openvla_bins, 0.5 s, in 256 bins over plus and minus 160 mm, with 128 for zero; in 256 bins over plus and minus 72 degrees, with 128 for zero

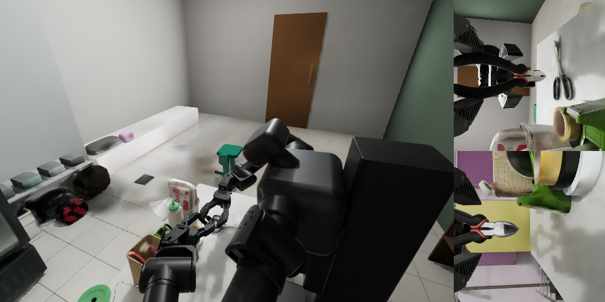R -73 307 887, -37 56 -74, 93 17 -33, 68. L -88 266 830, 37 -15 92, -92 -17 34, 65. Camera 836, 0 -89 -45

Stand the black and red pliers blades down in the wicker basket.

146 101 165 129 128 128 162 94 123 112 126 120 125 80
